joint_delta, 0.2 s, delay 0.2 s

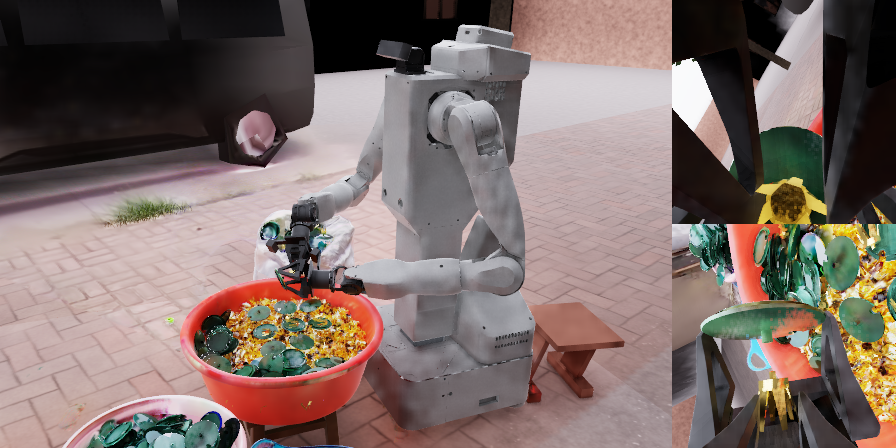R joints -11 -32 42 111 -131 -11 -44, 477 41 329, 37 72 -58, -41 -44 -80, 23. L joints -10 25 -28 -103 -43 -1 -7, 519 51 311, 88 -48 -2, -26 -44 -86, 76. Camera 934 1631 1078, -33 -88 -34, -94 35 0

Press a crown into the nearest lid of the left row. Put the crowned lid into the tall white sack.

R508527482485525490487490 L499502502498501500502460
